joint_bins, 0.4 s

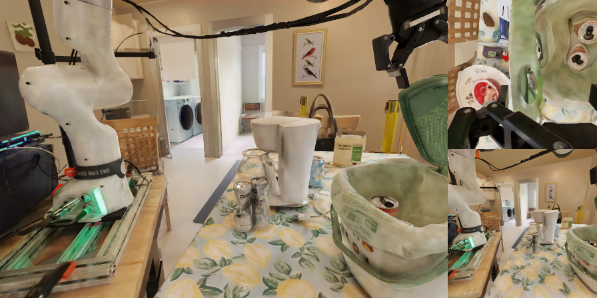R joints -38 20 19 -92 -7 133 -93, 700 -267 425, 35 -10 -93, -91 22 -36, 88. Camera 276 -625 426, 11 96 -27, 99 -13 -5

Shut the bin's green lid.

122 122 130 98 129 155 127 254
